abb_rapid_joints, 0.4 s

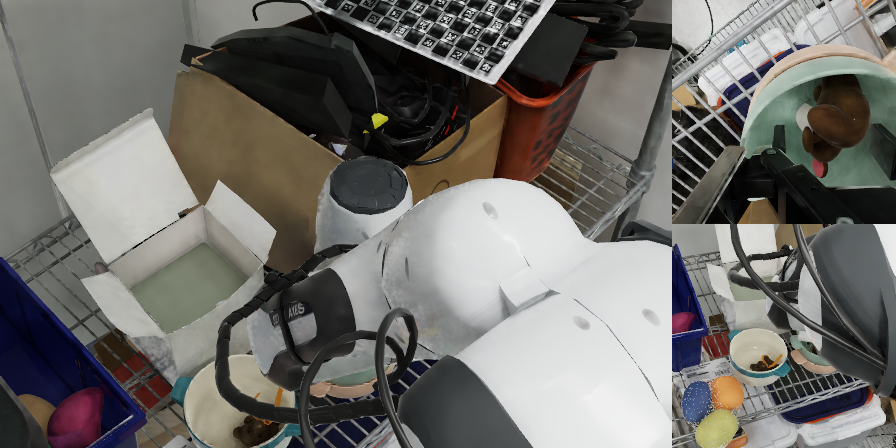R joints -5 46 -12 -104 14 159 4, 658 -206 64, 17 -10 -98, 49 87 0, 64. Camera 169 237 1030, 49 -43 -76, -66 -76 0
MoveAbsJ [-4.8,45.7,-12.0,-103.9,13.7,159.4,4.1], vmax, fine, tool0;
g_MoveTo 64.3;

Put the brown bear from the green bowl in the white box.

MoveAbsJ [-4.4,45.2,-12.0,-104.9,13.9,160.0,4.0], vmax, fine, tool0;
g_MoveTo 56.3;
